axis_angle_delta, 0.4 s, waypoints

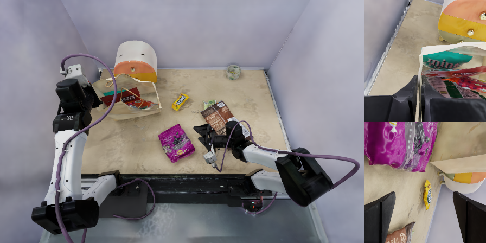R 233 -70 95, 16 92 -36, 22 32 92, 86. L 326 376 290, 87 26 -42, 31 -95 5, 4. Camera -108 12 857, 48 0 -88, 0 -100 0

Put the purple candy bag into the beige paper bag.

right position: -1.9 -0.4 -2.1; rotation: 0.14 0.59 0.79 3.2; gripper: 8.6
left position: 0.1 -0.1 0.2; rotation: 0.02 -0.70 -0.71 0.6; gripper: 0.0
